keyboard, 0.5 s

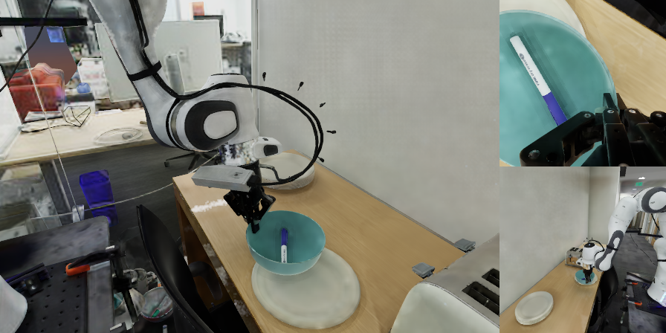R 4 437 545, 15 98 -13, -82 20 53, 5. Camera 514, -1 46 89, 100 1 0

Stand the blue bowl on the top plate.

> d24 f7 s36 e1 x4
